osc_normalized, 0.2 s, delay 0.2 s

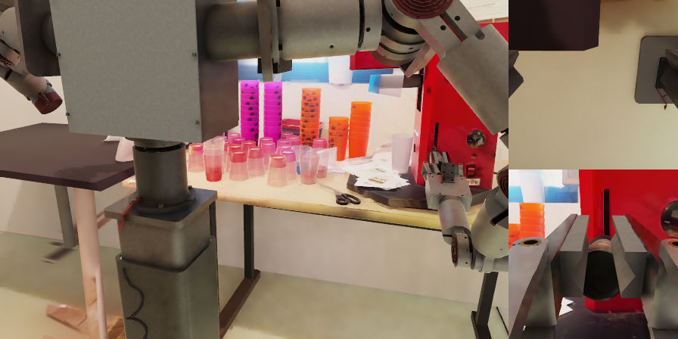R 385 -539 178, 97 6 24, 7 -100 0, 15. L 308 471 184, -3 1 -100, 0 -100 -1, 82. Camera -682 -428 456, 89 33 -30, 34 -94 -1

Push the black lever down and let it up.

[-0.001, -0.001, -0.019, 0.000, 0.000, 0.000, 0.66, 0.000, 0.000, 0.000, 0.000, 0.000, 0.000, -0.99]
